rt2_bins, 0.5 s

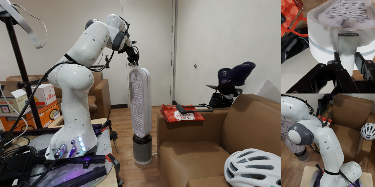R 467 608 391, 35 -10 -93, -48 83 -27, 31. Camera 115 -637 517, 28 91 -30, 95 -31 -4

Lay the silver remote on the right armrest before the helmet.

0 128 128 128 128 128 128 255
